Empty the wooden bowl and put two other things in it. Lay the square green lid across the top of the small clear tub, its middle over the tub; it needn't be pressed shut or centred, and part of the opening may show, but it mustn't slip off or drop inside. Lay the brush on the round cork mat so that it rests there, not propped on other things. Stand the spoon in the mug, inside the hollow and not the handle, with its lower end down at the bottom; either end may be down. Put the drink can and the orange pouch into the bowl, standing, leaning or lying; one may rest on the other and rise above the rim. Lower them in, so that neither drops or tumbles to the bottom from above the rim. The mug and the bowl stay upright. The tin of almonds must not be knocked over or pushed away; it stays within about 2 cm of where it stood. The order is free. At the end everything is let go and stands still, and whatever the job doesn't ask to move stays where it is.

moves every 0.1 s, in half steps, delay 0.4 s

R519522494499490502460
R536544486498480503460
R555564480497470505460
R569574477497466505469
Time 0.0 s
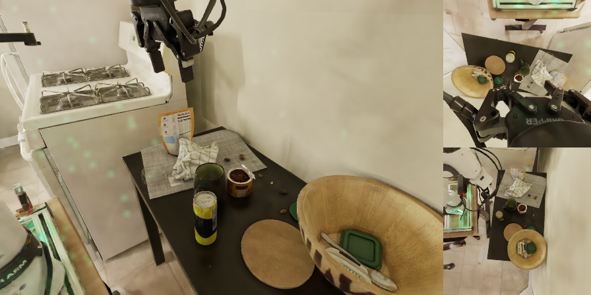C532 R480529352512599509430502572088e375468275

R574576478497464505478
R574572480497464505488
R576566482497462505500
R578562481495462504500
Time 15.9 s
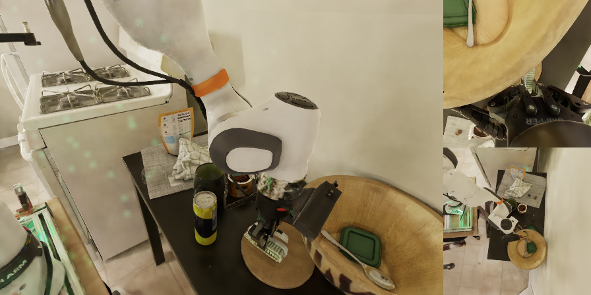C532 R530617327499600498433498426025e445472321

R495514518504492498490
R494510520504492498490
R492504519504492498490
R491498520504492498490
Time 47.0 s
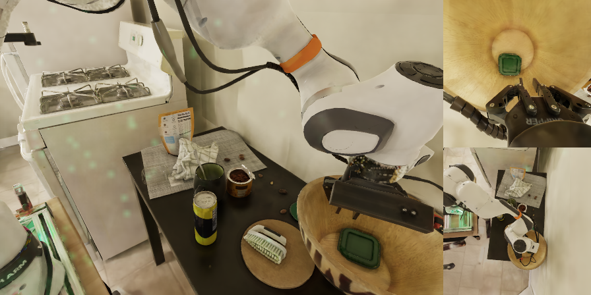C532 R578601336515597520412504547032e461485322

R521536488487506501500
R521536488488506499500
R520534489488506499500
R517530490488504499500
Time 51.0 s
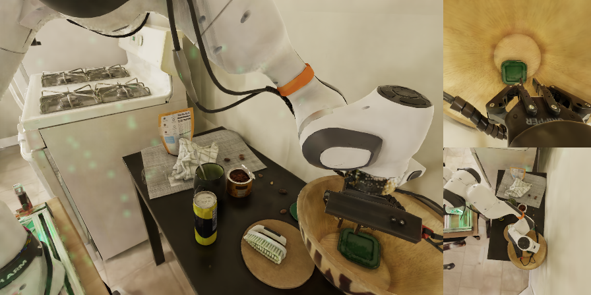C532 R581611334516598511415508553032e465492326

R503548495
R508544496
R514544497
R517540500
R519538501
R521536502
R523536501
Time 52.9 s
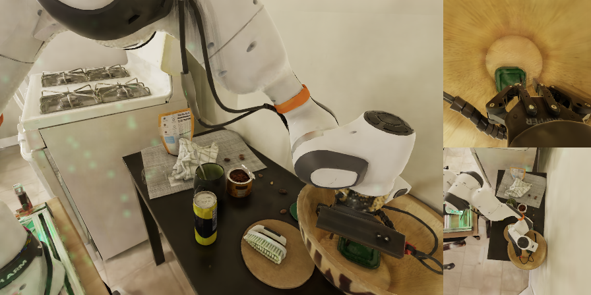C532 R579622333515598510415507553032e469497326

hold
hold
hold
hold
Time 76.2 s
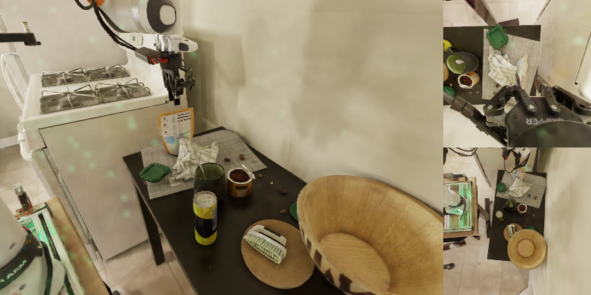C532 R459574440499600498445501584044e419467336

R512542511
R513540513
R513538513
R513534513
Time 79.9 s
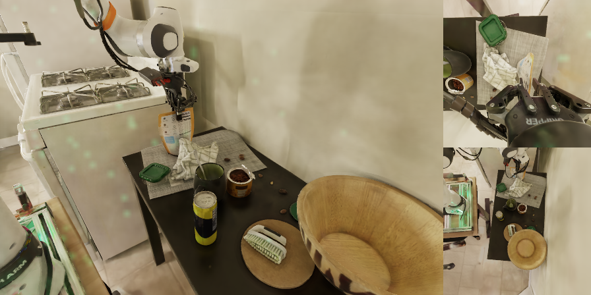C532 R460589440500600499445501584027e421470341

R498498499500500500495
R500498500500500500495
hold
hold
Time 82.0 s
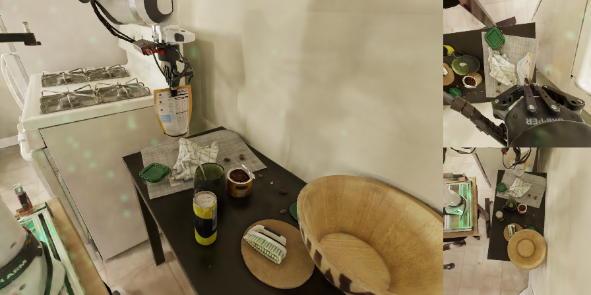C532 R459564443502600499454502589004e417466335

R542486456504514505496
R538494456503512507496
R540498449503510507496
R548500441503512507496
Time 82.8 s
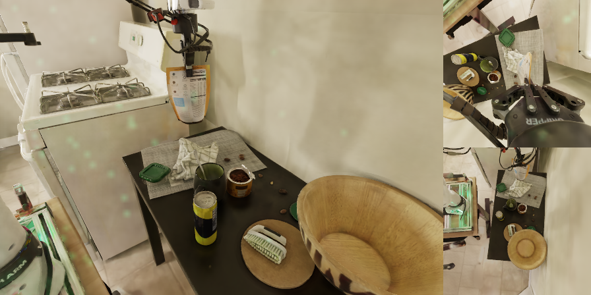C532 R477546428503600498475503597004e417462325

R536506447505506506496
R539506447505506506496
R540506445507506505496
R549506439505508503496
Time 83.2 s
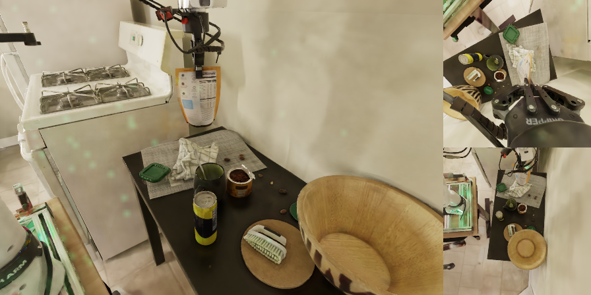C532 R486545420503600497482503598004e417462323

R536506452505504503496
R540506452505506503496
R542506449505506503496
R552506441505508503496
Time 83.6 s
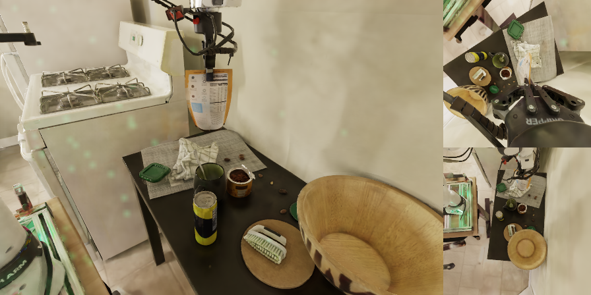C532 R494544411502600497488503599004e418461321

R540506452507506505496
R543506452507506505496
R546504451507506505496
R552504446505508503496
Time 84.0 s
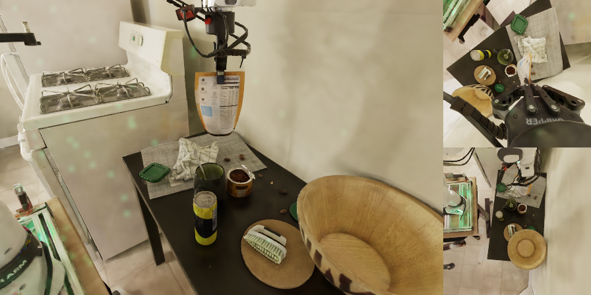C532 R502544403502600497494503600004e419461319

R542504461505504503496
R544502460505506503496
R552502460505506503496
R562500453507508505496
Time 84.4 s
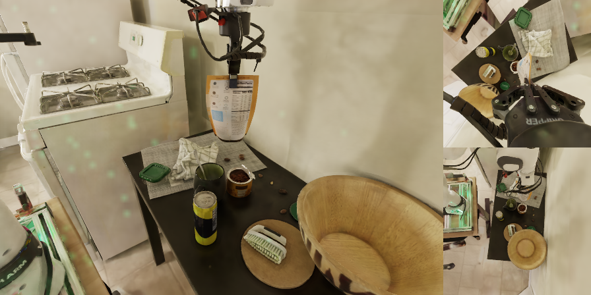C532 R511544394502600497500503600004e420461317

R553502466507506505496
R558504465505506503496
R563506465505506503496
R570508458505508503496
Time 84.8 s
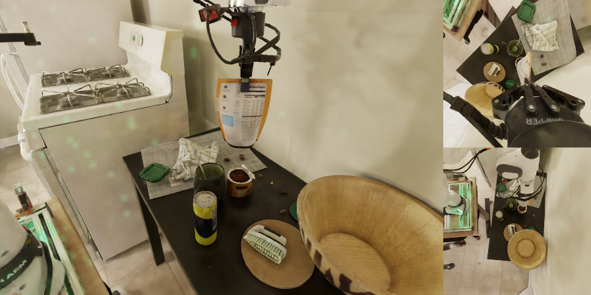C532 R518544386502600497506503600004e421461316

R559508470505506503496
R563508465505506503496
R565506465505506503496
R573506458505508503496
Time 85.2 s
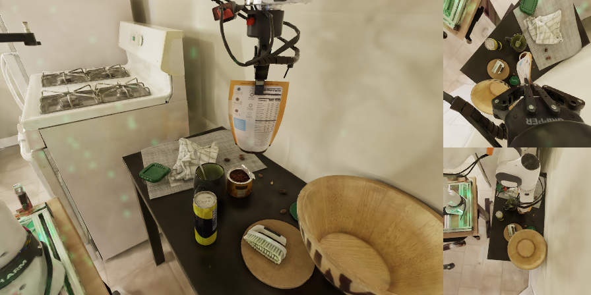C532 R526543378502600498512502599004e423461316

R562506470505506503496
R566508468505506503496
R570508465505506503496
R578508457505508503496
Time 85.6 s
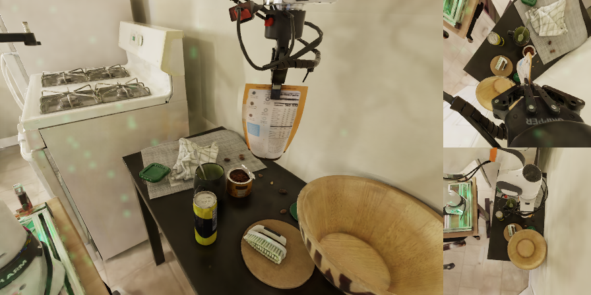C532 R534542370502600498518502598004e426462316

R566508468505506503496
R568508464503506502496
R571508464503506502496
R578506457503508502496
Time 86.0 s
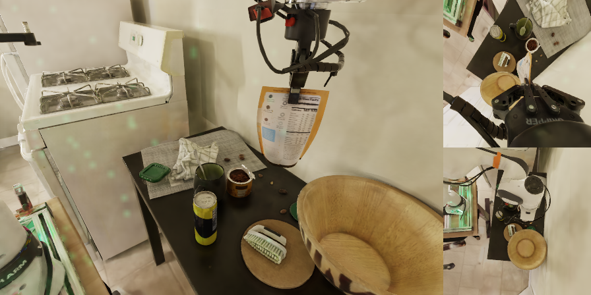C532 R542542362502600498525502597004e430464317

R566508468505506503496
R571510464505506503496
R576512460505506503496
R585512454504506501496
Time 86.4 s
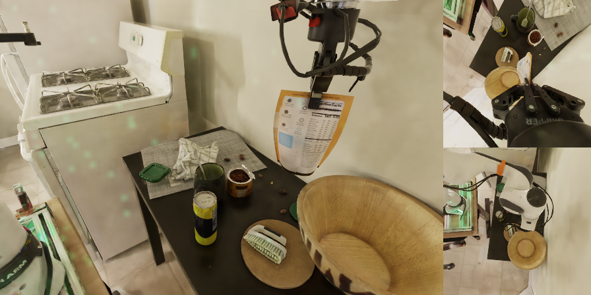C532 R550541354501600497531502595004e435466318

R573512465
R574518463504504501496
R576524460506506502496
R583526453506508502496
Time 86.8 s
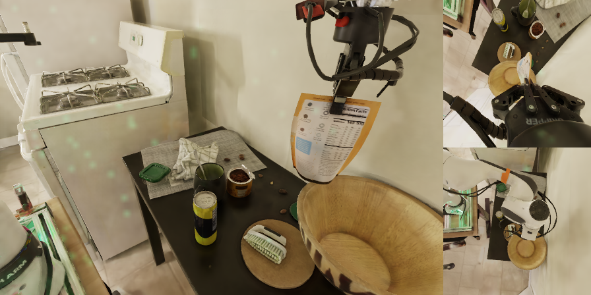C532 R559541346501600498536502593004e441469319

R572526462506506502496
R572538462504508501496
R574550463504510501496
R576560460504514501496
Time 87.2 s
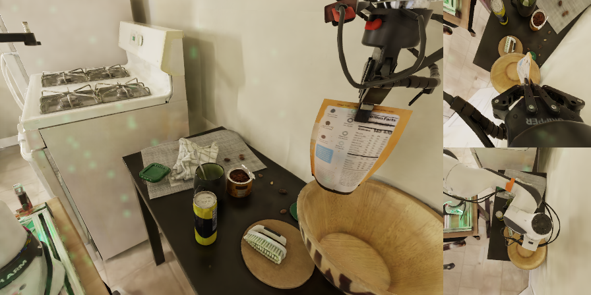C532 R567541339501600498541502591004e448473320

R563552468504512501496
R552568477504514501496
R543580486504516501496
R540596491506520499496
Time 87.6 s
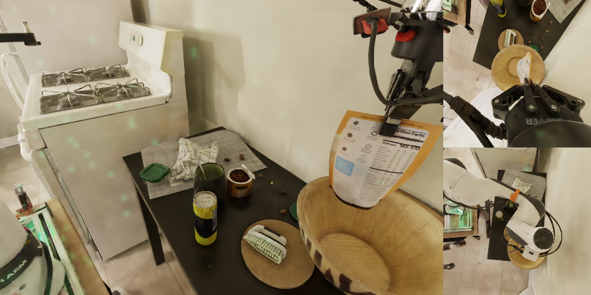C532 R575545332501600498547502588004e455479320

R538578494505516496496
R532586495505514496496
R526592498507514497496
R519600501508516496496
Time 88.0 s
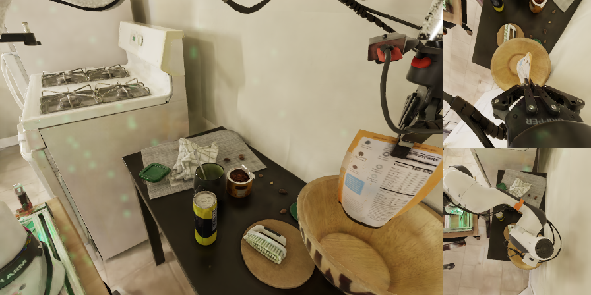C532 R580553327499600497553503585004e461484320

R516590499508514496496
R512584501507510497496
R511574505507508497496
R512566508508506496496
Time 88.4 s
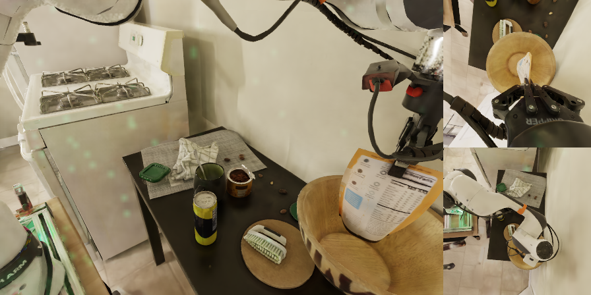C532 R583564327498600497559504581004e464488321

R512560508508506496496
R509554508508504496496
R509548508507504497496
R509544508507504497496
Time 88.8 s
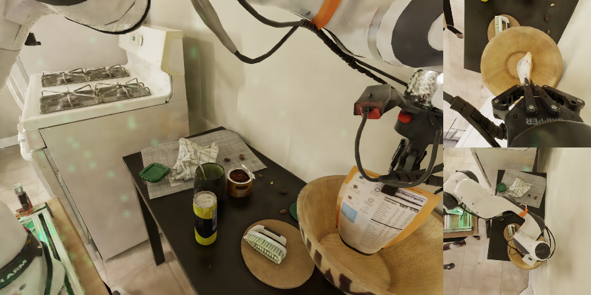C532 R583574326498600497562504578004e466490322

R509542508508504496496
R509544508508504496496
R509544508508504496496
R507538507507504497496
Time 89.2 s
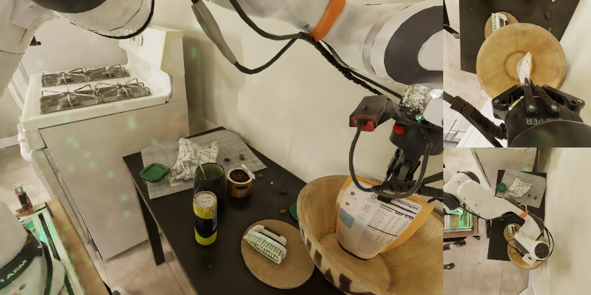C532 R584579327498600497563504577004e466492322

R507532507507502497496
R507528507507502497496
R508524506508502496496
R508524506508502496496
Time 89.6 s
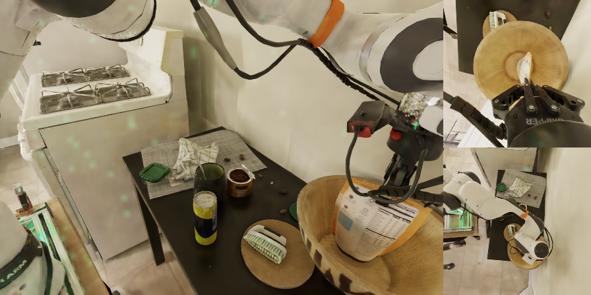C532 R584582327498600497564503577004e467492323

R508524506508502496496
R505522503507502497496
R503514502
R503506499
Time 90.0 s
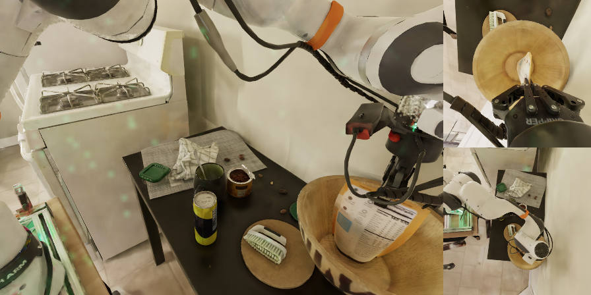C532 R584582327498600497564503577004e467493323

hold
hold
hold
hold
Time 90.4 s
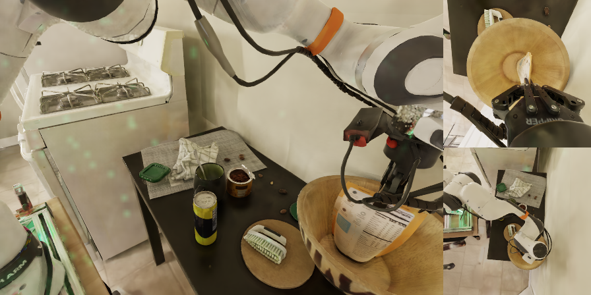C532 R585585328500600499565501576004e468493322

R499498504
hold
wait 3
R499498502500500500536
R499498502500500500536
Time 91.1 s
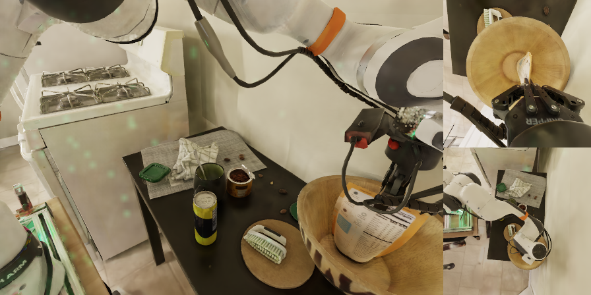C532 R585585327500600500565500576004e468493322

R499500502500500500534
R498500496499500502525
R497498493497500501516
R498498492497500501507
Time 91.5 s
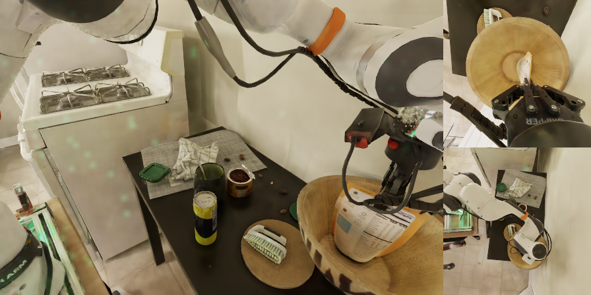C532 R585585328500600500565500576010e468493322

R498498492
R498498492
R498498492
R497498493
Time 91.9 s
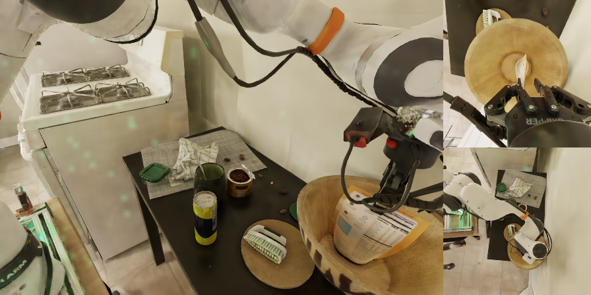C532 R585585329500600501565499576040e468493322

R497498493
R498500496
R497500498
hold
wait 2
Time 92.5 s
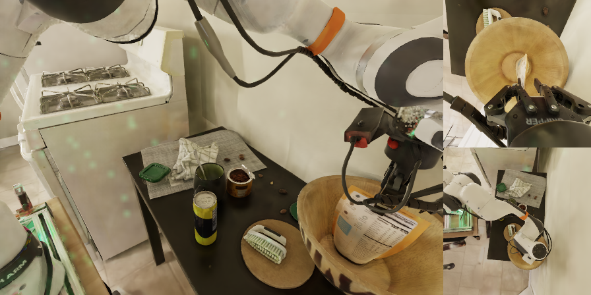C532 R585585328500600500565499576040e468493322

hold
hold
hold
hold
hold
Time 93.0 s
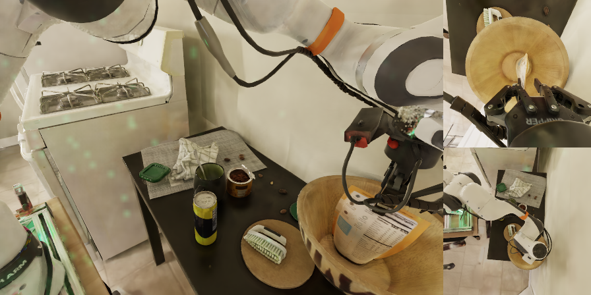C532 R585585328500600500565500576040e468493322

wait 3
R500470500500500500540
R500442500500500500540
R476424503500496500540
R456414508501492498536
R430430513501486498527
R409450515502480501518
R396468514502476501509
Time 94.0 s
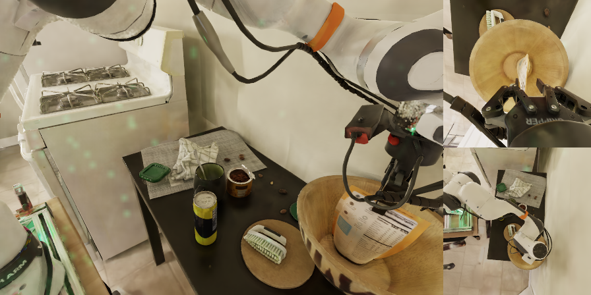C532 R584582327500600499564501576056e466491322

R421482509503482499500
R424492508502482497500
R422496507503482495500
R413498510502480494500
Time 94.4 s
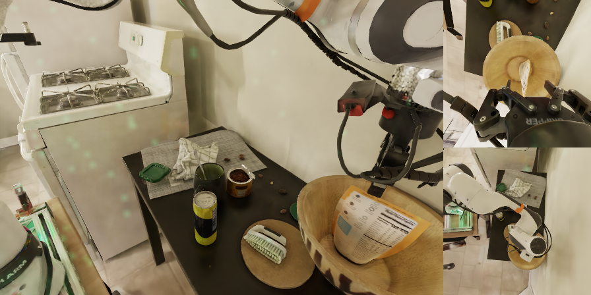C532 R576571329499600499559502580088e459483321

R433498510502486494500
R430496513502486494500
R427496511503486492500
R419498512503484492500
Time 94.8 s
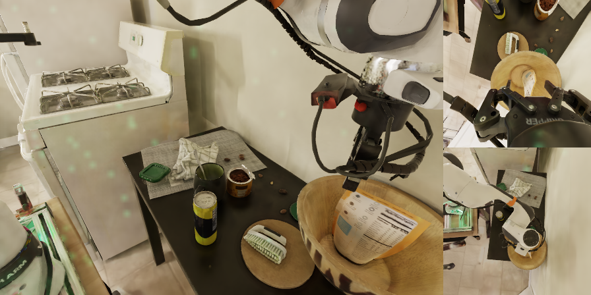C532 R563570330497600499552503585088e449474319

R439498511503488492500
R436496512505488493500
R433498512503488492500
R423500513503488492500
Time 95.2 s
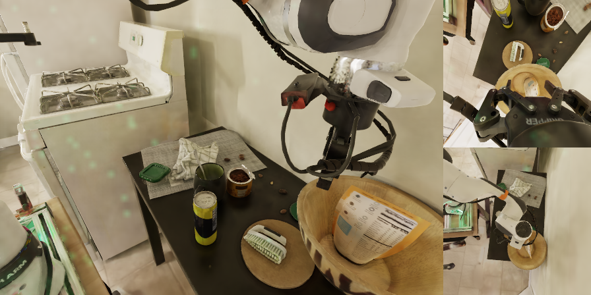C532 R551570332497600498546503589088e440468316

R442498514503490492500
R440496517504490491500
R435496516504490491500
R427498518504488491500
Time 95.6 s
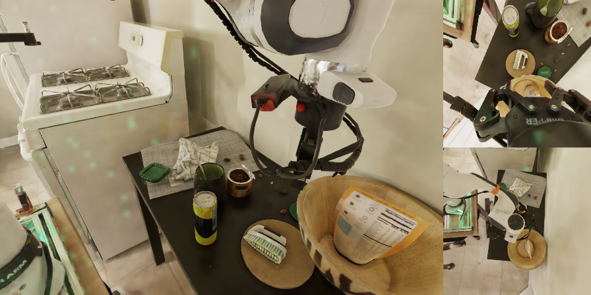C532 R539571333496600498540504591088e431463312

R445496516504492491500
R444496518504492491500
R441500515502490489500
R432504519502488489500
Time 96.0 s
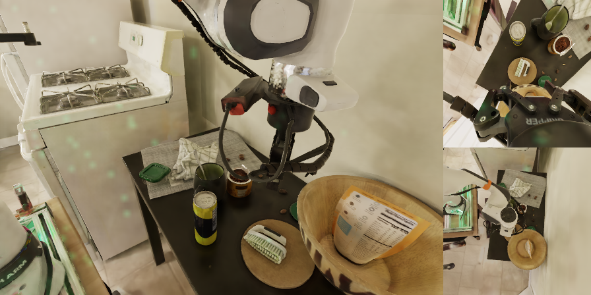C532 R528573334496600498534503594088e423460307

R450500517502492489500
R450504517504490491500
R448508515504488491500
R445514516504484491500
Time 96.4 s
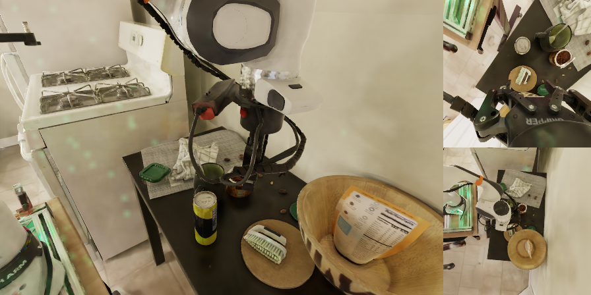C532 R516575335495600498527503596088e415459302

R458510515504486491500
R468510515504488491500
R482510512504490491500
R489512512504492491500
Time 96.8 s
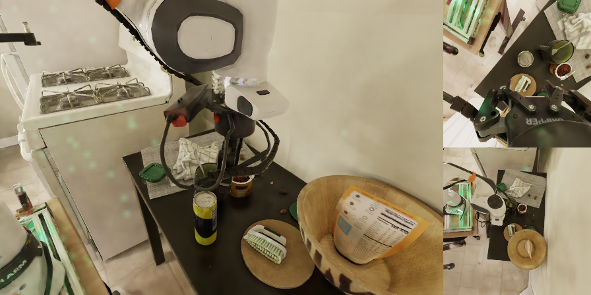C532 R505578337495600498520503598088e409458298

R497510512504494491500
R502508511504496491500
R508502510502496489500
R510500510501496491500
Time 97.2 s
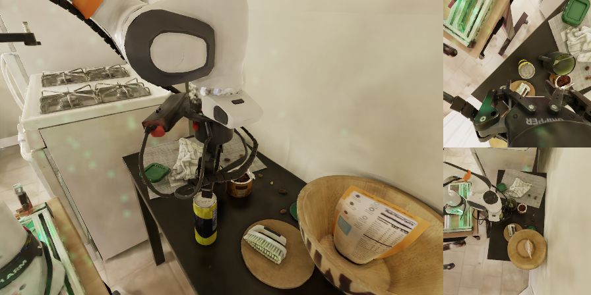C532 R496582338495600498514503599088e404458295

R512498511503498492500
R512498511503498492500
R514498512504498491500
R518494512504498491500
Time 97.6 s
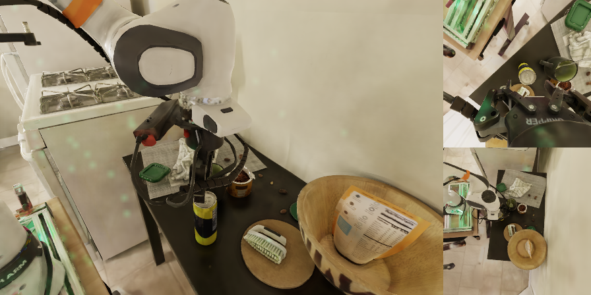C532 R492585338496600498511502599088e403458294

R522490510504500491500
R525486510504500491500
R528484509503500492500
R528484509503500492500
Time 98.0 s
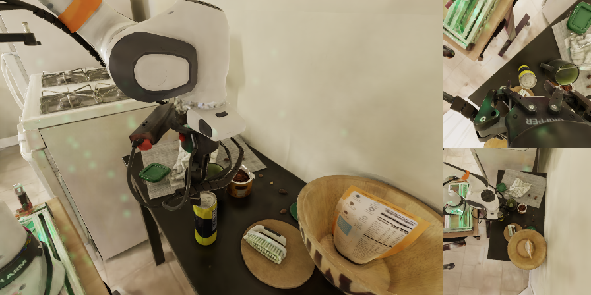C532 R490587338496600498510503599088e403458294

R528484509503500492500
R526486508502500494500
R519488504
R516492501
